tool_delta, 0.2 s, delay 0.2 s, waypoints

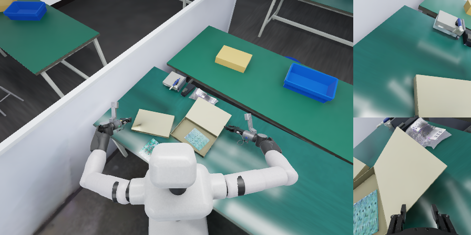R 377 1188 656, -61 49 63, 79 48 39, 46. L -344 1190 728, 35 65 68, 94 -28 -22, 0. Camera 1256, 0 85 53, 100 0 0

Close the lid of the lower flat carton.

R507494516500500499499 L500499500499500501500
